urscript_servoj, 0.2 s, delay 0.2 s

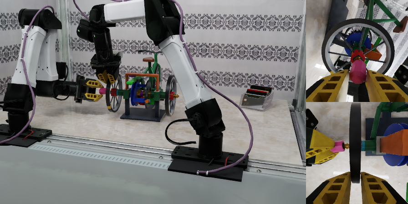R joints 67 122 116 -73 19 61, 228 92 146, 36 3 -93, 8 -100 -1, 12. L joints 2 115 21 85 84 -104, 271 150 93, 14 -99 -3, 39 3 92, 24. Camera -865 -412 398, 92 29 -27, 30 -95 1
servoj([1.1711, 2.1378, 2.0309, -1.2763, 0.3237, 1.0636]) # right
rq_move(222) # right
servoj([0.0390, 2.0109, 0.3752, 1.4885, 1.4723, -1.8096]) # left
rq_move(189) # left

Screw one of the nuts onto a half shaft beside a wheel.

servoj([1.1697, 2.1484, 2.0291, -1.2751, 0.3069, 1.0611]) # right
rq_move(255) # right
servoj([0.0181, 2.0208, 0.3815, 1.4984, 1.4507, -1.8164]) # left
rq_move(197) # left
